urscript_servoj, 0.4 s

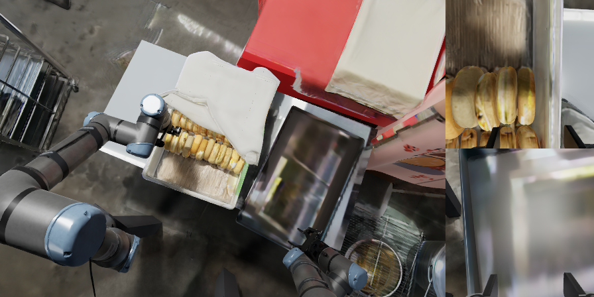R joints -101 -129 -131 -15 126 -97, 416 -358 48, 6 59 -81, 99 -10 -1, 63. L joints -74 -102 -126 -42 93 181, 468 313 185, -2 6 -100, -25 97 6, 62. Camera 321 -58 1346, 18 12 -98, 56 -83 0
servoj([-1.7686, -2.2431, -2.2837, -0.2587, 2.1966, -1.6950]) # right
rq_move(72) # right
servoj([-1.2870, -1.7844, -2.1905, -0.7378, 1.6312, 3.1632]) # left
rq_move(75) # left

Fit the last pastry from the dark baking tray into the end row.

halt
